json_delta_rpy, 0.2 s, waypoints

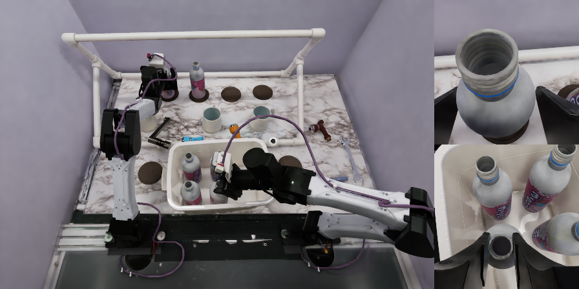R 123 20 183, 16 87 -47, 98 -18 0, 26. L 666 249 109, 98 -8 -20, -8 -100 -1, 92. Camera -112 25 855, 49 -1 -87, -2 -100 0

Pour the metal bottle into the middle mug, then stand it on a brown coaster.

{"right": {"position": {"x": 3.2, "y": -7.4, "z": 25.2}, "rotation": {"roll": -1.9, "pitch": 0.2, "yaw": -3.0}, "grip": 0.21}, "left": {"position": {"x": -26.1, "y": -1.6, "z": 23.6}, "rotation": {"roll": 0.0, "pitch": -0.2, "yaw": -2.6}}}
